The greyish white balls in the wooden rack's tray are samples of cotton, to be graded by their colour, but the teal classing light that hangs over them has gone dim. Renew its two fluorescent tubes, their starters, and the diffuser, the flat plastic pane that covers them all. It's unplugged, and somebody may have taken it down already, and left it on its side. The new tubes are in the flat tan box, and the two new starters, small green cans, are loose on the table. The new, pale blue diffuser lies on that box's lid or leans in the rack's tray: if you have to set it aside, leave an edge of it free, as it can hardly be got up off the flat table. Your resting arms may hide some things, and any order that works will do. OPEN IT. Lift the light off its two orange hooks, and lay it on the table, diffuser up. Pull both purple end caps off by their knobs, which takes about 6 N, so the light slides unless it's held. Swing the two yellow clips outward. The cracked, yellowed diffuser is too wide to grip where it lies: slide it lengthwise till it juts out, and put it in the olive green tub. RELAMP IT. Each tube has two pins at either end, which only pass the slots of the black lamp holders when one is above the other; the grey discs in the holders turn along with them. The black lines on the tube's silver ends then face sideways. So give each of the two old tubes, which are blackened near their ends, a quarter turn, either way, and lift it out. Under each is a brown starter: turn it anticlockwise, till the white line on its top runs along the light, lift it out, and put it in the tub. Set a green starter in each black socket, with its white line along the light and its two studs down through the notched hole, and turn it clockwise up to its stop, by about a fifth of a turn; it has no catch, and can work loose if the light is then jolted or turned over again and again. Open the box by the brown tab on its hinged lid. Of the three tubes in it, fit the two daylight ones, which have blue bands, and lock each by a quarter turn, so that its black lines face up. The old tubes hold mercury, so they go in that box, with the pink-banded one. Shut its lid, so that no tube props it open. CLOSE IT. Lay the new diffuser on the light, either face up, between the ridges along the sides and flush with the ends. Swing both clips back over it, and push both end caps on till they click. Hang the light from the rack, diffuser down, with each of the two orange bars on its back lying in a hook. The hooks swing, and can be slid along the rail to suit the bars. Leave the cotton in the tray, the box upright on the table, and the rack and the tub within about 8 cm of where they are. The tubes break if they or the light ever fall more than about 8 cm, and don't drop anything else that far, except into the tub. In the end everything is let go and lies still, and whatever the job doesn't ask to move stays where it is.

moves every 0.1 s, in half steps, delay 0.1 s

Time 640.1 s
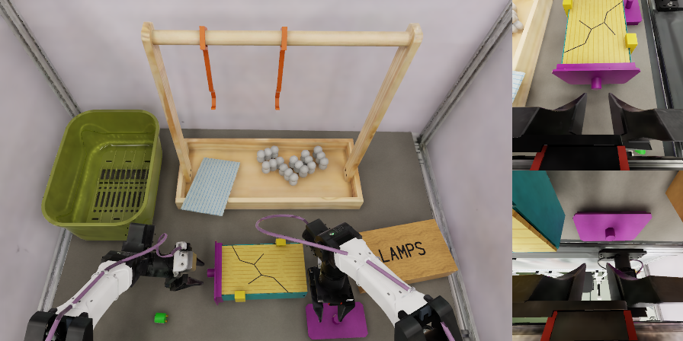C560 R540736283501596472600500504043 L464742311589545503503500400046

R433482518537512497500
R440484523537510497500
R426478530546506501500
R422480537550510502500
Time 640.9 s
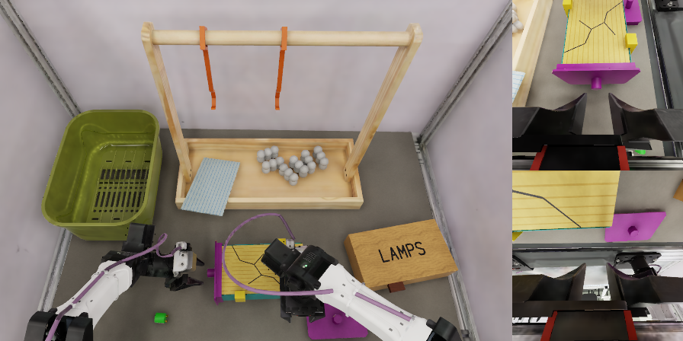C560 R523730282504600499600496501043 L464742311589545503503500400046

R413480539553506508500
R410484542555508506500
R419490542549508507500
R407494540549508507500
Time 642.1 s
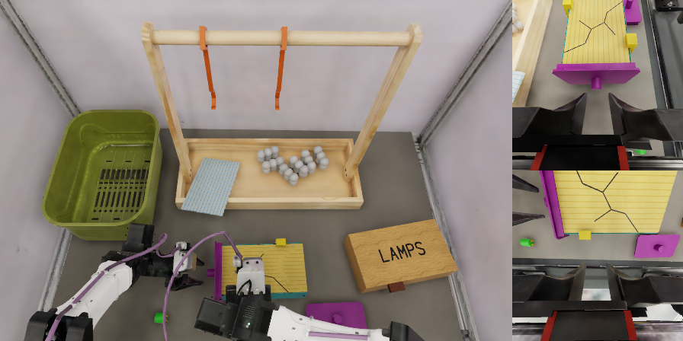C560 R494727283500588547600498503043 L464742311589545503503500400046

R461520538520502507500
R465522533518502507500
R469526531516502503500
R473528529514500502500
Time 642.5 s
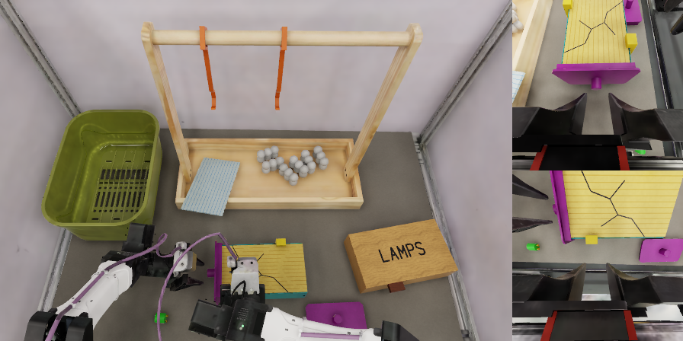C560 R490728285498586551600500503043 L464742311589545503503500400046

R476532529514500499500
R477532528514500502500
R481528526513500500500
R486524523511500499500
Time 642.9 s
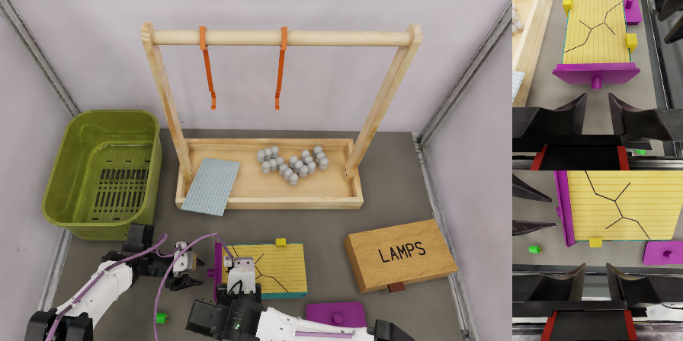C560 R488730286498585552600501503043 L464742311589545503503500400046

R489522522511500499500
R491520521510500498500
R492520522511500499500
R493520520511500496500
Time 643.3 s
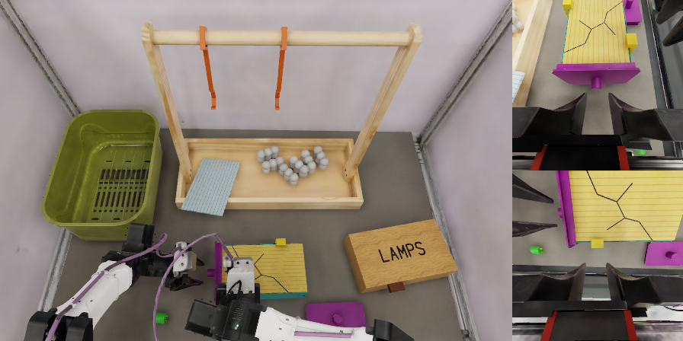C560 R487731286497585553600502502043 L464742311589545503503500400046

R495518519510500498500
R494512513507500498500
R498504509
R497498503
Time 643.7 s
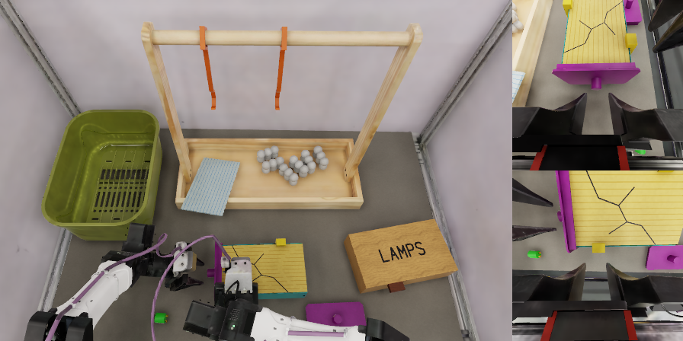C560 R486733288498582557600500502043 L464742311589545503503500400046

hold
hold
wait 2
R500512516500496503500 L517502511501498498500
R496522533501492506500 L531506526503496500500
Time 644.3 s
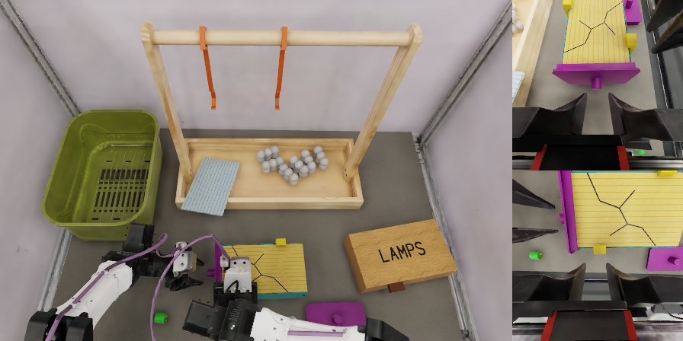C560 R486733289498582557600500503043 L464742312589545503504500400046

R503536537500494503500 L540514515501498498500
R506536536499500502500 L543526499497502500500
R496520517 L526528493493500502500
R491510505498498506500 L513524497495498503500
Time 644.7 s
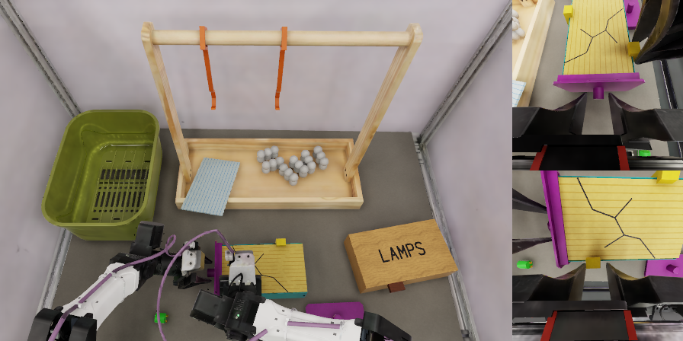C560 R490739295501582558600498502043 L471743312590544502502501400046

R487504497498496506500 L502514504
R488504495496498505500 L497512503
R490502497 L497512500
R491500495 L497512500
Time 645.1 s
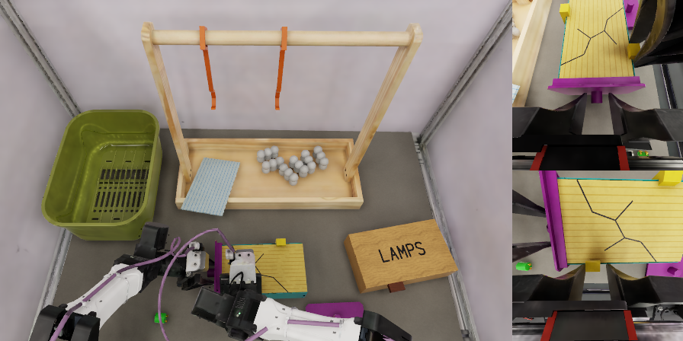C560 R489740295500581558600498503043 L471744312590544502502501400046

R491500495496498505460 L497512500497498500460
R491500495496498505460 L500510500497500500460
R494500495497500503468 L500506500499500502466
R498500496497500500475 L498504499499500502480
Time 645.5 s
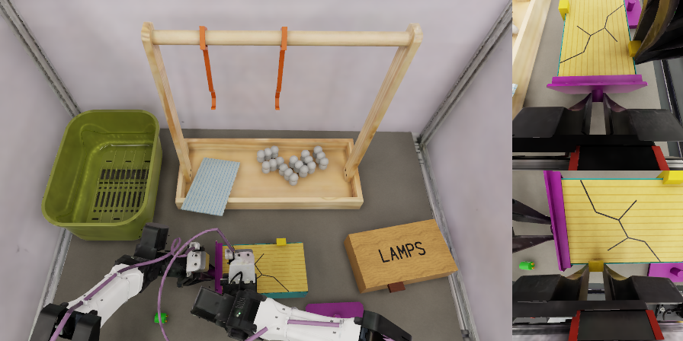C560 R488740295498582558600500503026 L471745312590544503503500400022

R498500496497500500475 L498504499499500502480
R498500496497500500475 L500504500499500502480
R503500497 L484506494
R505500497 L469506490499504502490
R511500496 L459506490
R515502497 L452506489
R523502498 L448506491
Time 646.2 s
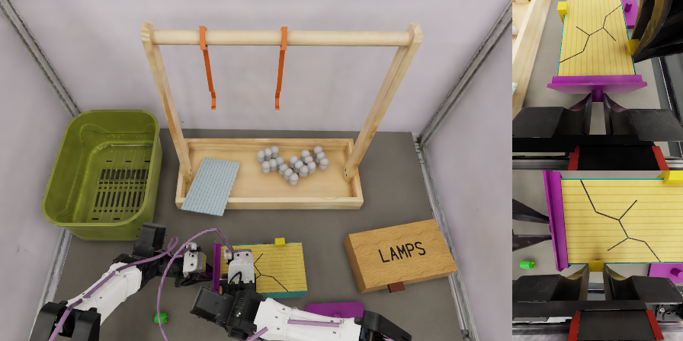C560 R487740295496582557600500506026 L469745311591543501501500400022

R529502496 L444506492
R537502497500506500490 L442504501499494507490
R543502499501510498490 L444504508499492507490
R541502500500512497490 L465498505499496504490
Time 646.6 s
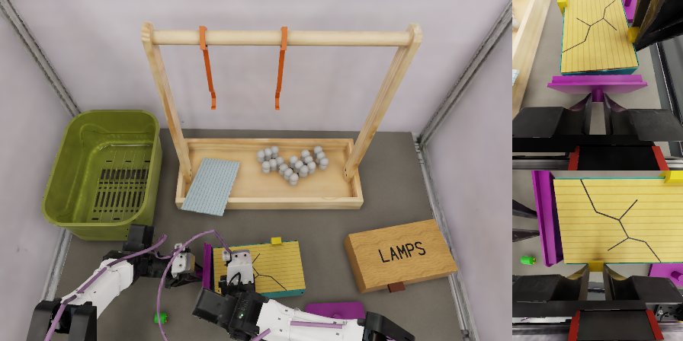C560 R487740294493582557600502509026 L462746311590544502503499400022

R536504504498512496490 L486486507
R532502503500512497490 L495480509507502498490
R532502503500512497490 L500478510508502496490
R532502503500512497490 L500478510508502496490
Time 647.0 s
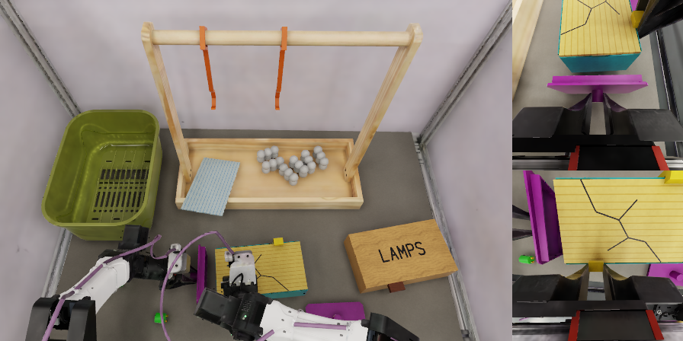C560 R488740294493582557600502509026 L459748311589546502504497400022

R523502501500512497490 L500478510508502496490
R514502499500510497490 L500478510507502498490
R503502497500508497490 L500478510505500497490
R500502497500506497490 L501482508505500497490
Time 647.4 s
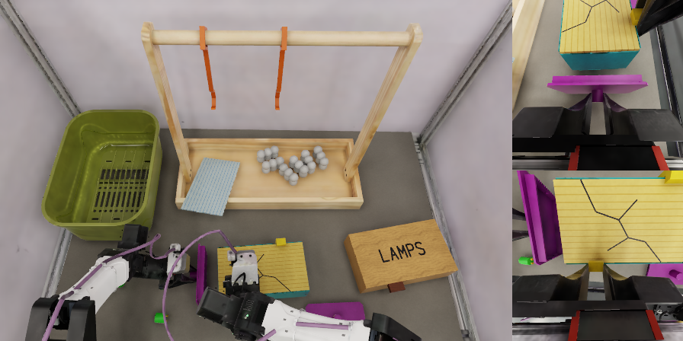C560 R490740294494582557600502507026 L459747312589546503504498400022

R494502498500506497490 L500486503
R487502497500506497490 L503488500
R481502497 L503490500
R480500496 L504492501
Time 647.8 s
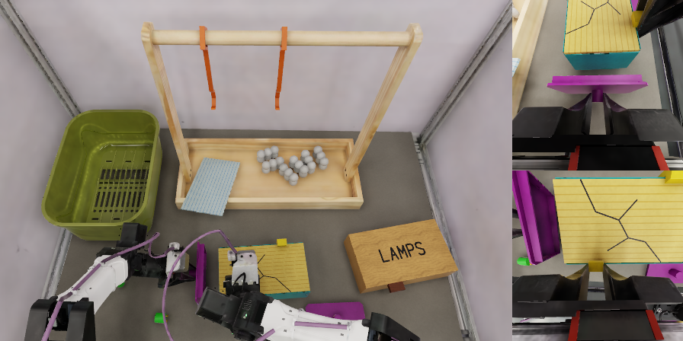C560 R490740294496582557600501506026 L459746312589546503504499400022

R483500499 L503496500
R486500498 L504498498
R487500500 L504498498
R484500500 L504498498
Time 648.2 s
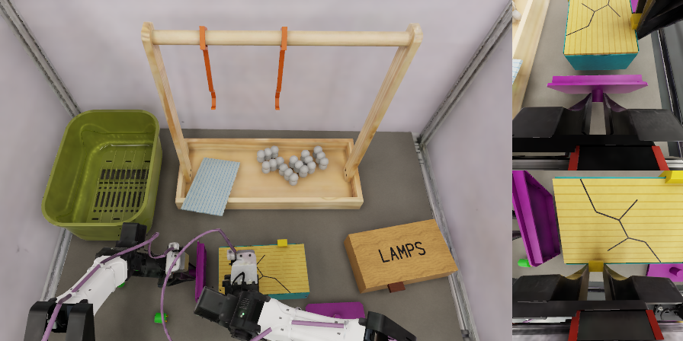C560 R489740294497583556600501505026 L459746312589546504504500400022

R484500500
R487500500
R490500500
R493500499
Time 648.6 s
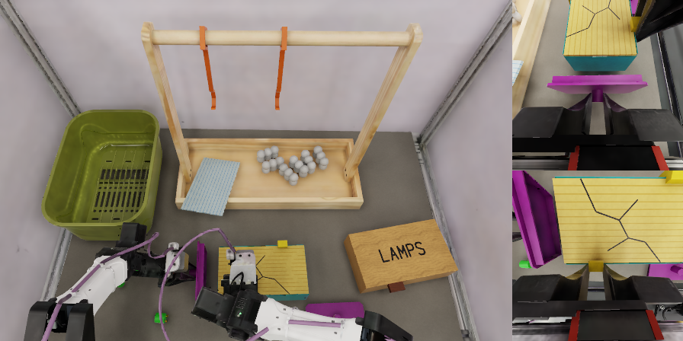C560 R489740294498583556600500502026 L459745312589545503504500400022

R494500501
R494500501
R494500501
R494500501
R494500501
R494500501
